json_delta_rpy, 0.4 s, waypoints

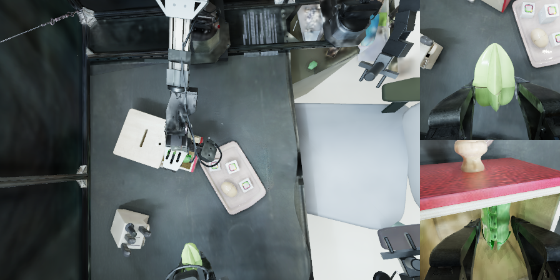R 106 -49 50, 12 26 -96, 33 90 28, 35. L 57 223 204, 14 -56 -82, -97 -24 0, 43. Camera -1 -1 810, -1 -12 -99, -100 7 0

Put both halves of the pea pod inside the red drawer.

{"right": {"position": {"x": -3.6, "y": -4.8, "z": -12.3}, "rotation": {"roll": -1.5, "pitch": 0.0, "yaw": 1.0}, "grip": 0.69}, "left": {"position": {"x": 0.0, "y": -0.1, "z": 0.1}, "rotation": {"roll": -0.1, "pitch": 0.1, "yaw": 0.0}, "grip": 0.47}}
